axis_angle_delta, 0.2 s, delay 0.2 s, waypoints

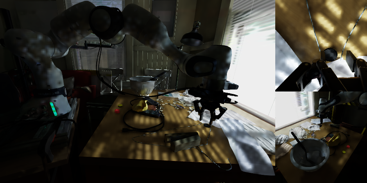R 694 -360 34, 6 2 -100, -26 96 0, 42. Camera 182 -676 324, 38 88 -28, 92 -40 2

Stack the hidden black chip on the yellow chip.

position: 1.1 -0.1 -0.2; rotation: 0.33 -0.94 -0.13 2.3
